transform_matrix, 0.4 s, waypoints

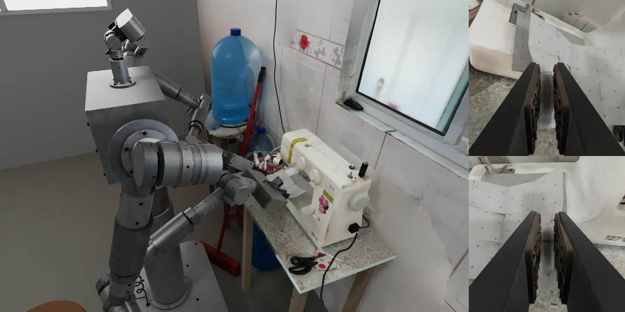R 387 -191 160, 80 15 -59, 12 -99 -9, 8. L 373 -55 157, 82 -28 -50, -3 -89 45, 8. Camera -45 -804 821, 31 77 -56, 93 -38 0
right matrix: 0.594 0.121 0.795 0.387 -0.004 -0.988 0.154 -0.191 0.805 -0.095 -0.586 0.160; gripper: 0.008
left matrix: 0.578 -0.026 0.816 0.373 0.357 -0.891 -0.282 -0.055 0.734 0.454 -0.505 0.157; gripper: 0.008

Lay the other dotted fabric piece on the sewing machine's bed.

right matrix: 0.582 0.131 0.802 0.421 0.008 -0.988 0.155 -0.189 0.813 -0.084 -0.576 0.159; gripper: 0.000
left matrix: 0.570 -0.030 0.821 0.405 0.358 -0.891 -0.281 -0.054 0.739 0.454 -0.497 0.157; gripper: 0.000
